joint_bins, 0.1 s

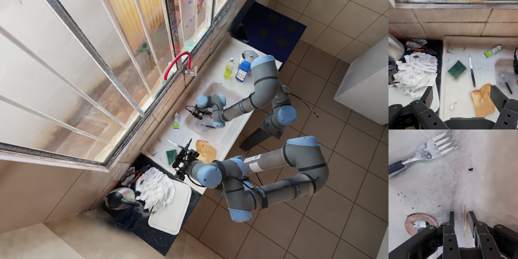R joints -54 -124 -115 -36 84 -53, 509 -108 13, -1 -13 -99, 100 -3 -1, 24. L joints -44 -54 -110 -85 70 39, 377 347 526, 48 0 -88, 3 -100 2, 88. Camera 268 392 1474, 15 -22 -96, -84 -55 0

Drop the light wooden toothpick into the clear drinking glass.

128 128 127 129 128 128 0 128 128 128 128 128 128 255
